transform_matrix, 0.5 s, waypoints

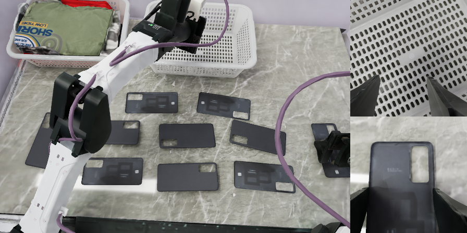R 279 -434 20, 88 4 -48, 3 -100 -3, 76. L 584 -29 106, 72 -41 -56, -50 -87 0, 57. Camera 9 12 702, 46 0 -89, 1 -100 0
right matrix: 0.477 0.029 0.878 0.279 -0.016 -0.999 0.041 -0.434 0.879 -0.034 -0.476 0.020; gripper: 0.076
left matrix: 0.489 -0.497 0.717 0.584 -0.283 -0.868 -0.409 -0.029 0.825 -0.003 -0.565 0.106; gripper: 0.057

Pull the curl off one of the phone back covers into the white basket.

right matrix: 0.480 0.030 0.877 0.278 -0.010 -0.999 0.040 -0.434 0.877 -0.028 -0.479 0.022; gripper: 0.086
left matrix: 0.380 -0.557 0.739 0.549 -0.254 -0.831 -0.495 -0.042 0.890 0.001 -0.457 0.169; gripper: 0.086
